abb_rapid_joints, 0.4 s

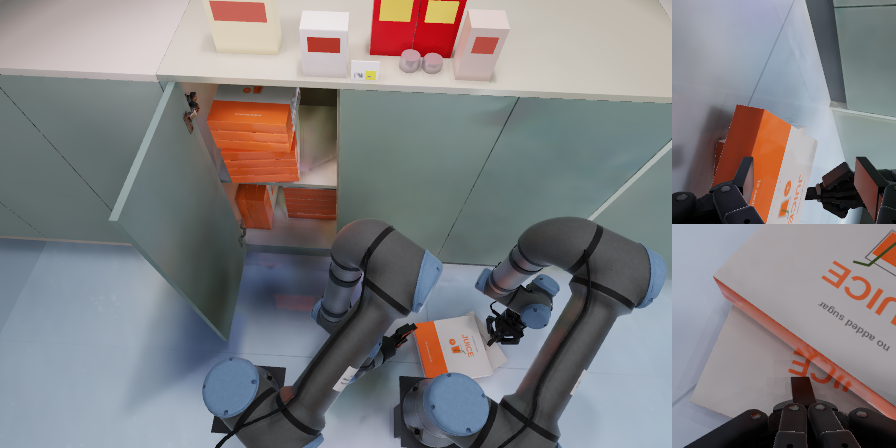R joints -121 -155 -109 -36 94 187, 274 -520 64, -39 32 -86, 64 77 0, 0. L joints -127 -157 -126 -103 -76 91, 268 -222 134, 55 -71 -44, 33 -30 90, 70. Camera -111 7 1454, 51 3 -86, 7 -100 0
T_ROB_R: MoveAbsJ [-120.8,-155.0,-108.7,-36.3,94.4,186.8], vmax, fine, tool0;
T_ROB_R: g_MoveTo 0.2;
T_ROB_L: MoveAbsJ [-127.3,-157.3,-126.2,-103.4,-76.4,91.4], vmax, fine, tool0;
T_ROB_L: g_MoveTo 69.9;

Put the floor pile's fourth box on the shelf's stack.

T_ROB_R: g_MoveTo 0.0;
T_ROB_L: MoveAbsJ [-136.9,-173.6,-117.8,-87.1,-75.9,93.9], vmax, fine, tool0;
T_ROB_L: g_MoveTo 69.6;
